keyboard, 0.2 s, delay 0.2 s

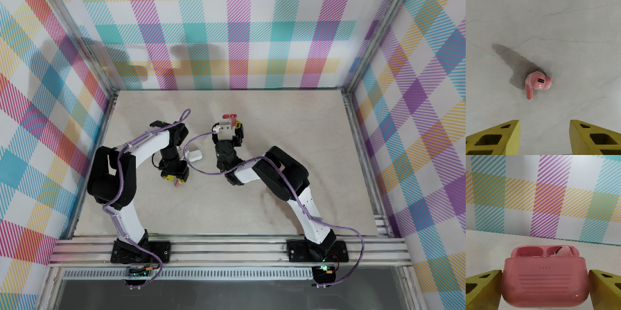R -27 810 608, 8 0 100, 98 -17 -8, 60. L -225 889 406, 1 97 -24, 98 -6 -20, 35. Camera 942, -1 87 50, 100 1 0

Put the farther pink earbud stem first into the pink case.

R> x41 L> w1
